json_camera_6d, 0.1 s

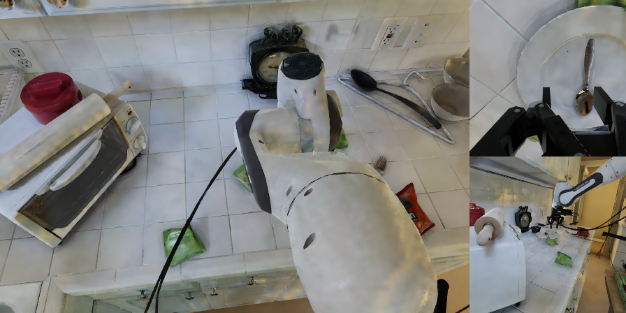R 167 -30 813, 17 36 92, -79 -50 34, 49. Camera 763, 0 -54 -84
{"arm": {"position": [0.167, -0.030, 0.813], "rotation": [-0.583, 0.788, -0.199, -0.795, -0.502, 0.342], "gripper": 0.049}}

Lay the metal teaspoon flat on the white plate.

{"arm": {"position": [0.176, 0.017, 0.759], "rotation": [-0.567, 0.813, -0.132, -0.800, -0.505, 0.323], "gripper": 0.048}}
